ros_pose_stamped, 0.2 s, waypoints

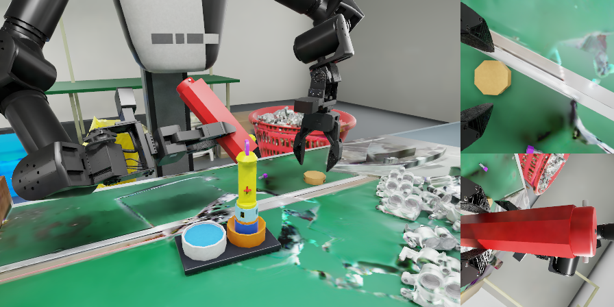R 289 24 192, -13 99 1, 81 10 58, 47. L 265 305 48, 0 -6 -100, -90 -43 3, 73. Camera 835 -222 366, -85 39 -34, 42 91 -2
right_pose: {position: {x: 0.2889, y: 0.0243, z: 0.1915}, orientation: {x: -0.283, y: -0.645, z: -0.609, w: 0.365}}
right_gripper: {position: 0.0470}
left_pose: {position: {x: 0.2653, y: 0.3054, z: 0.0478}, orientation: {x: 0.846, y: -0.532, z: 0.014, w: 0.025}}
left_gripper: {position: 0.0731}

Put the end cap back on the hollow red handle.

right_pose: {position: {x: 0.2889, y: 0.0242, z: 0.1914}, orientation: {x: -0.284, y: -0.644, z: -0.610, w: 0.365}}
right_gripper: {position: 0.0311}
left_pose: {position: {x: 0.2633, y: 0.3088, z: 0.0469}, orientation: {x: 0.841, y: -0.540, z: 0.007, w: 0.013}}
left_gripper: {position: 0.0734}
